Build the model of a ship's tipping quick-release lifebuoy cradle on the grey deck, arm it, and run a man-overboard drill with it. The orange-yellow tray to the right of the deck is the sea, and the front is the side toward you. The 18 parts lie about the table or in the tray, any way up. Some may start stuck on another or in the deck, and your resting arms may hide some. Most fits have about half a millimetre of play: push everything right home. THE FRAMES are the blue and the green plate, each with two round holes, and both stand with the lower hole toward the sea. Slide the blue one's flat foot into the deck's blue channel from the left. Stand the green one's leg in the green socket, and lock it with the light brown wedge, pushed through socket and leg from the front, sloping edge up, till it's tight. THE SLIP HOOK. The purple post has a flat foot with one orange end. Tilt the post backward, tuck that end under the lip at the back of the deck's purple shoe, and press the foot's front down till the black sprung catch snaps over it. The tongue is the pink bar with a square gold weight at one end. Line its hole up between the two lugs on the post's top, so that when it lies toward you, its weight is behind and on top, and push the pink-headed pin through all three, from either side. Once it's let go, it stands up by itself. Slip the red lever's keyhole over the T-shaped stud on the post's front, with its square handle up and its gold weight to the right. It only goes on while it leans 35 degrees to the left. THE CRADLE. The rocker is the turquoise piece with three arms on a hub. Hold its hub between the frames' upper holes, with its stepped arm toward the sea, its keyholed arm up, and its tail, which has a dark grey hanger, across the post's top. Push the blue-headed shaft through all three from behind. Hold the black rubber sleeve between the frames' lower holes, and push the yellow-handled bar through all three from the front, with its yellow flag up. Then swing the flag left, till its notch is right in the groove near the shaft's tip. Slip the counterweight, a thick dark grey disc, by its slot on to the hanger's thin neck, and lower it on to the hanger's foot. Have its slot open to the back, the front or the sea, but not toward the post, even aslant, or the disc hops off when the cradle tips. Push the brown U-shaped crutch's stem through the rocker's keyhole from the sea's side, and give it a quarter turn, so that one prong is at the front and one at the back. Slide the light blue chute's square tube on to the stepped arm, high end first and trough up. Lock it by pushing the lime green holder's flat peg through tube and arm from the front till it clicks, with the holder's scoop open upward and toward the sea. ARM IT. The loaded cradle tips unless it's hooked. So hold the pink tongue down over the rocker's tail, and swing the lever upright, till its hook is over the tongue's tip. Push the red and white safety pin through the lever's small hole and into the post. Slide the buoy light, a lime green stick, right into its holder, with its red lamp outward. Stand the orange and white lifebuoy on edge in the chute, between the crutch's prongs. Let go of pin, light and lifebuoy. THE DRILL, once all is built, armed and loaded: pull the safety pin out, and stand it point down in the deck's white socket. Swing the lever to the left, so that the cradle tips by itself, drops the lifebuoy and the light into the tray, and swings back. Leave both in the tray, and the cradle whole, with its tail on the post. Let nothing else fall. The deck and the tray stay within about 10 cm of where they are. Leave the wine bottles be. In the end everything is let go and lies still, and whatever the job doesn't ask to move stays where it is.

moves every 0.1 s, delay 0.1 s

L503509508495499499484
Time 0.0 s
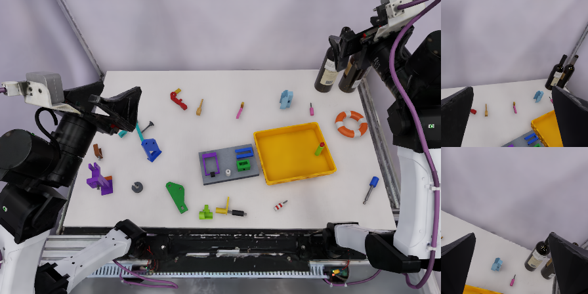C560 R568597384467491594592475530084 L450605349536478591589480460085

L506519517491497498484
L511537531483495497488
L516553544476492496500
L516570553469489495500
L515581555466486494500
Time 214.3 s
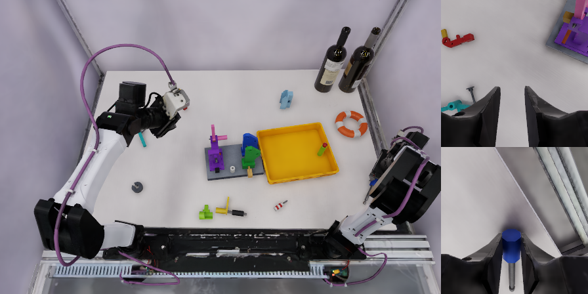C560 R637742356518594528584500445019 L460687384555566550550521416024

R495441523507494494490 L463532535487464498500
R492420540513491489490 L449539543486452497500
R487409552518488486490 L442541547486445497500
R479409551520487486490 L436541546489441496500
R474413545520488488490 L434539544492439496500
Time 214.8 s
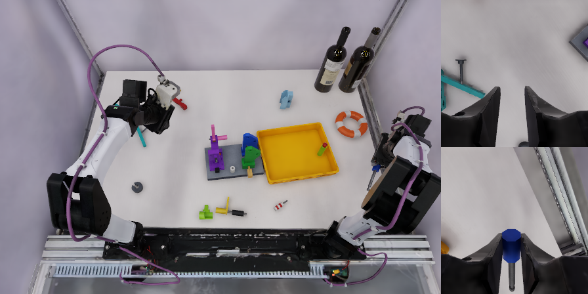C560 R632720369523587543590498457019 L446705394532578555584504446024

R470418536519490490490 L432535541497438497500
R469419531519491491490 L431533539500438497500
R473428523517493493490 L431533536503439498500
R478436516516495494490 L430535534505441499500
R487454508511499496490 L440529530507451501500
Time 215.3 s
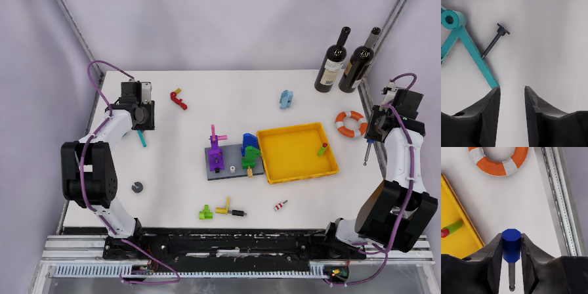C560 R621698381522575562595496470019 L425725401496584555600498509024

R493467504508500497490 L449523528508460502500
R498474503506502498490 L466509524509475503500
R500476503506502498490 L479498520509487503500
R500475504506502498490 L485490517508493504500
R500475504506502497490 L487489513506495504500
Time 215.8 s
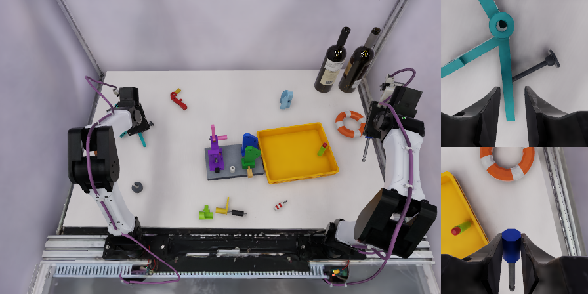C560 R619695381522574563596497471019 L417733404482583553594498535024

R500477504506501497490 L487491510504495503500
R500483502505501498490 L487492508503495503500
R500492500 L487492508503495503500
L487492508503495503500
R501503501 L488493507503495503500
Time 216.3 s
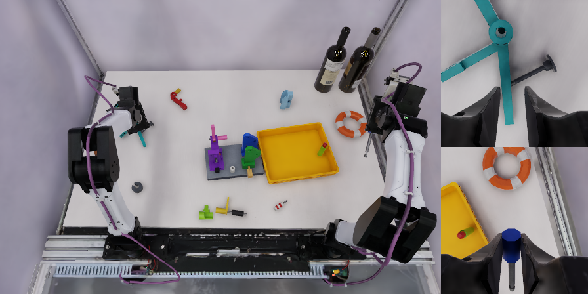C560 R619688382525570568595496469019 L417733406481581555593498536024

R501503501 L490494506503496503500
R500503501 L494498503501497502500
R500503501 L498500501
R500503501
R500503501 L501502499
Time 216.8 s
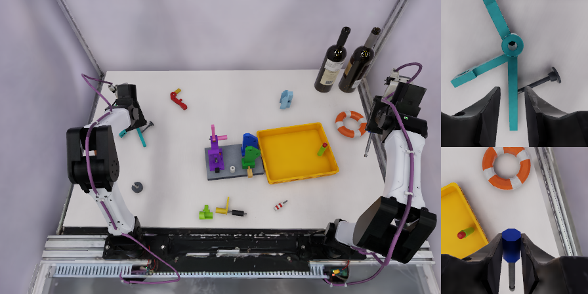C560 R619688382525570567595496469019 L414731408477579557592499539024

R500503501 L501502498
R500503501 L501502498
L501502498
L501502498
L501502498
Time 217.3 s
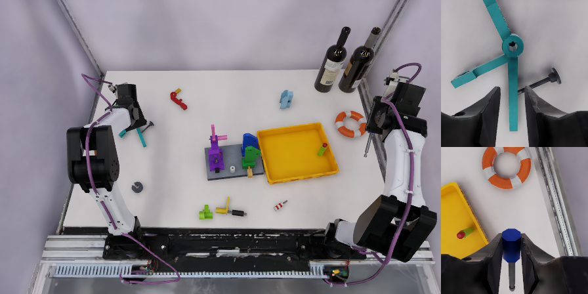C560 R619689382524570567595496469020 L414731408476579556592499540024

L501502498
L501502498
L501503500
L501505501
L501512503498500501500
L500516505
L498519508499500502500
L495517511
L495510512502500502500
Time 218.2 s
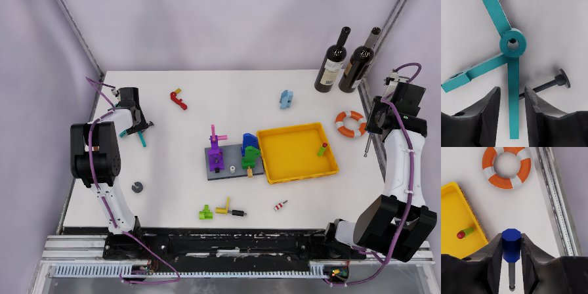C560 R619689382524570567595496469020 L414739407476582552592502540024

L496505512503500501500
L497500509503500501500
L497498507503500501500
L497498505
L497498505
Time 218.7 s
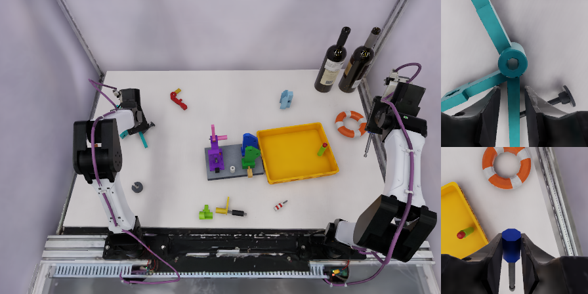C560 R619689382524570567595496469020 L413741409476581553592501540024

L498498504
L497498504
L498498503
L498498503
L498498502
